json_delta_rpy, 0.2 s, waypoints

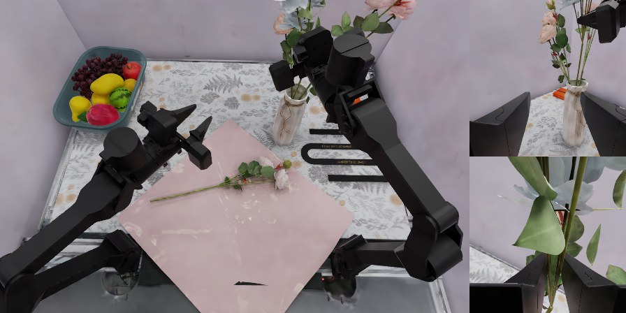R 406 -133 424, 97 22 -15, 26 -90 34, 9. L 264 90 343, 77 -64 -1, -64 -77 0, 44. Camera -94 11 845, 46 0 -89, 3 -100 1

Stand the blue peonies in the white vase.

{"right": {"position": {"x": 6.9, "y": 2.3, "z": -38.9}, "rotation": {"roll": -1.4, "pitch": 1.0, "yaw": -0.1}, "grip": 0.00}, "left": {"position": {"x": 0.0, "y": 0.0, "z": 0.3}, "grip": 0.52}}
